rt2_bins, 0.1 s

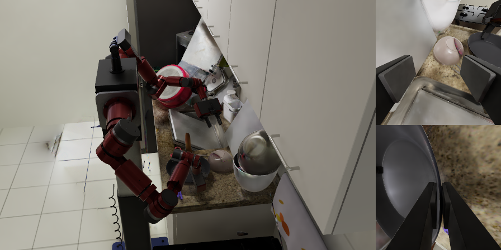R 343 -240 192, 8 45 -89, 20 -88 -42, 6. L 506 104 307, 25 -78 -58, -94 -34 5, 60. Camera 109 -1553 1459, 12 82 -56, 99 -14 0

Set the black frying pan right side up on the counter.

0 128 128 127 128 128 128 255 129 128 127 129 127 127 60
